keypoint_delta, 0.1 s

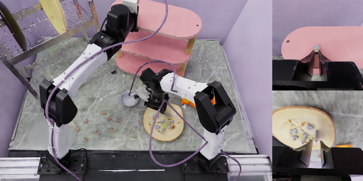R 140 892 426, 1 100 0, 31 0 95, 24. L 1 567 694, 32 11 94, 95 2 -32, 13. Camera 947, 1 86 51, 100 -1 0

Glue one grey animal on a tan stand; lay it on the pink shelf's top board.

R500500500501500504498500496 L501498499497497502508498498
